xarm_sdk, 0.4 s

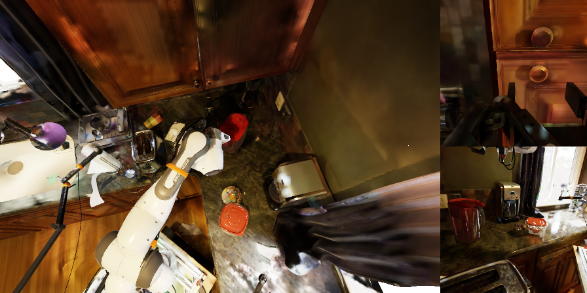R 730 171 570, 78 62 1, 0 -1 100, 56. Camera 291 -193 1324, 34 23 -91, 57 -82 0
arm.set_servo_cartesian([729.6, 171.4, 569.9, 89.7, -0.5, 128.3])
arm.set_gripper_position(575)

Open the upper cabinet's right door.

arm.set_servo_cartesian([755.9, 186.9, 580.5, 89.9, -0.2, 128.0])
arm.set_gripper_position(579)
